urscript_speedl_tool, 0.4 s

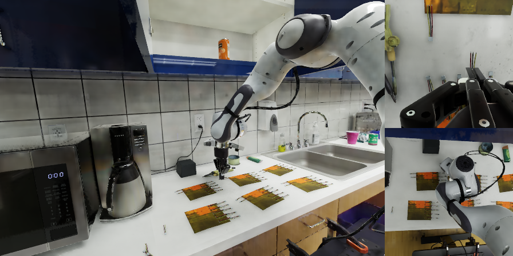R 136 374 782, -1 100 0, 35 0 -94, 5. Camera 424, -1 13 99, 100 5 0

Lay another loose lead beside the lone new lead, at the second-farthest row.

speedl(in_tool([0.076, -0.039, 0.023, 0.00, 0.00, 0.02]), a=5)
rq_move(255)
